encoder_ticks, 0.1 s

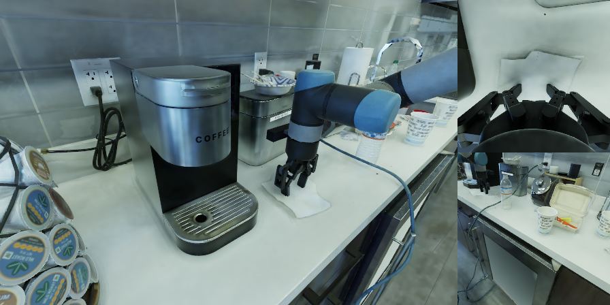R joints -174 -56 91 -126 -90 6, 643 201 12, 1 0 -100, 0 -100 0, 60. Camera 362 633 378, 71 -53 -47, -59 -80 1
66,1411,3086,619,1025,2114,60

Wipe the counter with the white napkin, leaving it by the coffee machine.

84,1420,3075,627,1026,2131,60
